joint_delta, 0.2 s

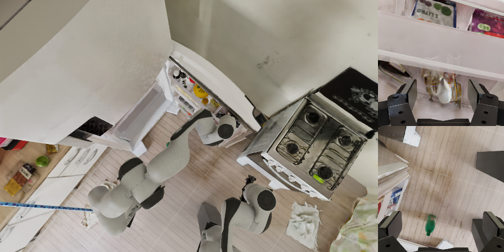R joints 1 -41 1 -153 1 114 46, 337 -293 315, 3 1 -100, -100 0 -3, 85. L joints -34 36 2 -87 18 146 96, 687 -106 215, 44 -6 -89, 12 99 0, 54. Camera 339 8 1475, 17 7 -98, 36 -93 0

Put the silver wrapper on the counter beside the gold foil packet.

L492530510520505506476501
